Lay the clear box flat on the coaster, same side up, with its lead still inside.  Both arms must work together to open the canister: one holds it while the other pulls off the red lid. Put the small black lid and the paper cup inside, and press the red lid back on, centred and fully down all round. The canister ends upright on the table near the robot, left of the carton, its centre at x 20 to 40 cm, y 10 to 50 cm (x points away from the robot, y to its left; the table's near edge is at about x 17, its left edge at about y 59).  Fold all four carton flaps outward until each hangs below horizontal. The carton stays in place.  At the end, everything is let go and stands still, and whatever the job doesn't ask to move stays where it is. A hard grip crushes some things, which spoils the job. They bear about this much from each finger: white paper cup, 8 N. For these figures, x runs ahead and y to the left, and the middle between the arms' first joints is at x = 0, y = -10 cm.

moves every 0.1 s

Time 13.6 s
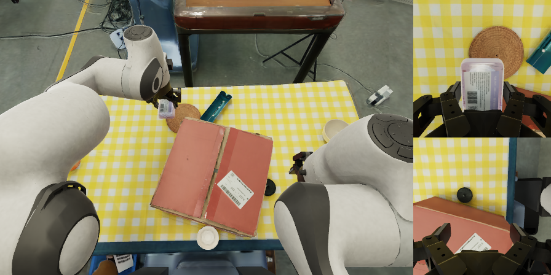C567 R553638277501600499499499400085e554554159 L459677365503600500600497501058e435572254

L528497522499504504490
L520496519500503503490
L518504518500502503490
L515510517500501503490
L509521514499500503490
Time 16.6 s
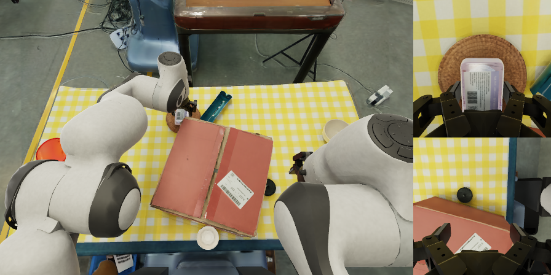C567 R553638277501600499499499400085e554554159 L470706372500600500600500496058e441593268

L500501498
hold
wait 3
L500502500
L500505500
L500506500
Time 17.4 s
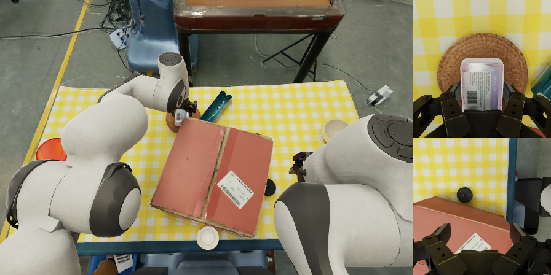C567 R553638277501600499499499400085e554554159 L470707372500600499600500497058e441594268

L500508500
L500510501
L500508501
L501508502
L501507503
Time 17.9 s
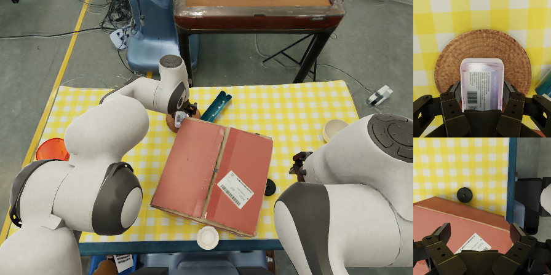C567 R553638277501600499499499400085e554554159 L469710371500600498600500497058e442595268

L501505504
L501504504
L500504503502500500523
L500504503502500500523
L500503503502500500523
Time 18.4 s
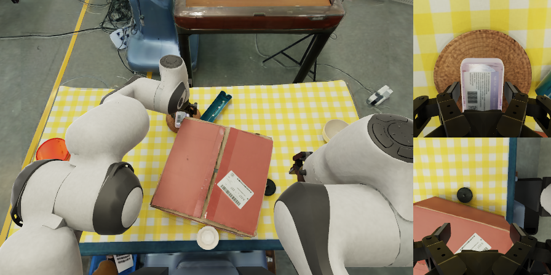C567 R553638277501600499499499400085e554554159 L470710371500600498600500497070e442596269

L500503503502500500517
L500503502502500500505
L500502501
hold
hold
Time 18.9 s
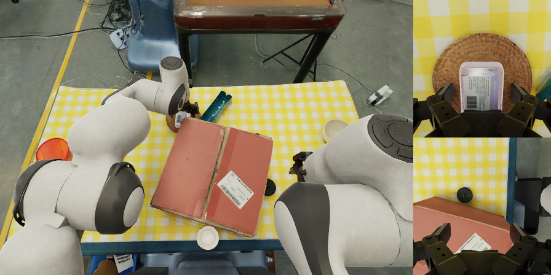C567 R553638277501600499499499400085e554554159 L470711372500600500600500497081e442596269

L499499498
L499499498
L499499498
L499499498
L500498498
L500498498
L500498498
L500498499
L500498499
L500497499
L500497499
L500498499
L500499498
